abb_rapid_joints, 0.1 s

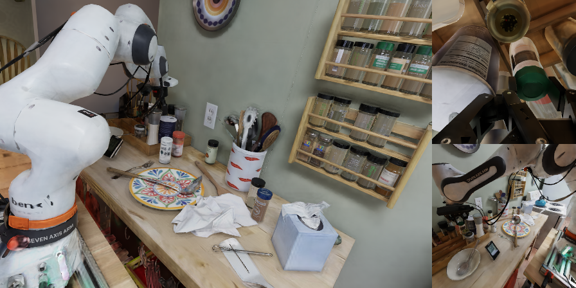R joints 39 44 5 -72 -16 122 67, 602 491 124, 19 -6 -98, 31 95 0, 41. Camera -88 -514 523, 69 62 -38, 71 -68 18
MoveAbsJ [38.6,43.6,4.7,-72.3,-16.5,122.1,67.3], vmax, fine, tool0;
g_MoveTo 40.5;

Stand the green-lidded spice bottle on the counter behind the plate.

MoveAbsJ [38.9,42.7,4.6,-71.8,-16.8,120.6,67.4], vmax, fine, tool0;
g_MoveTo 0.9;
